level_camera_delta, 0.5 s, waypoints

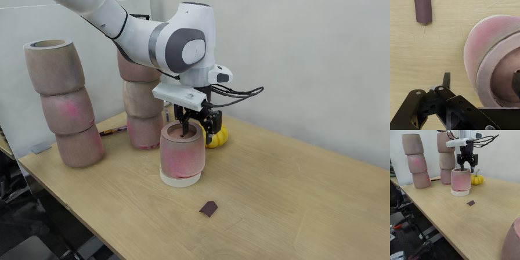R 6 398 606, 0 100 0, -81 0 59, 76. Camera 556, 0 52 85, 100 0 0

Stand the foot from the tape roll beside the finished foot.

R499502500500497500458
